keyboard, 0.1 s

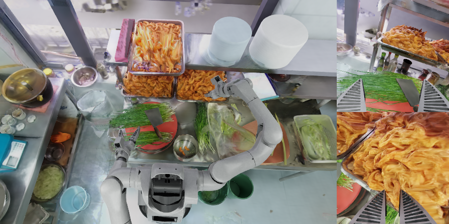R 298 1174 758, -25 87 43, 86 0 51, 28. L -227 1231 509, 6 38 92, 95 -30 6, 119. Camera 1602, 2 89 46, 100 -2 0

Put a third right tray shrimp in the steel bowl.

R> d1 w2 x1
